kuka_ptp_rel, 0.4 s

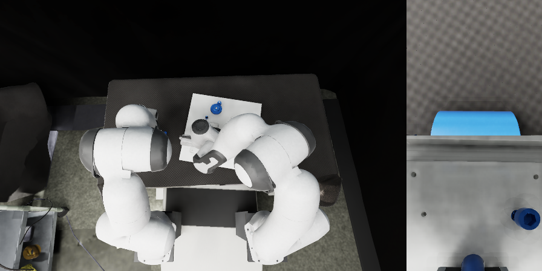R joints 23 28 11 -138 -21 164 107, 377 42 33, 0 -1 -100, -16 -99 1, 15. L joints -13 25 13 -144 -28 167 -8, 442 294 37, 0 0 -100, 98 -18 0, 76. Camera 48 29 1173, 32 0 -95, 0 -100 0

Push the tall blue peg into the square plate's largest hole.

R: GRIP(0.0)
L: PTP_REL {A1 -1.03, A2 0.15, A3 0.77, A4 0.13, A5 -1.22, A6 -0.23, A7 0.87}
L: GRIP(77.9)
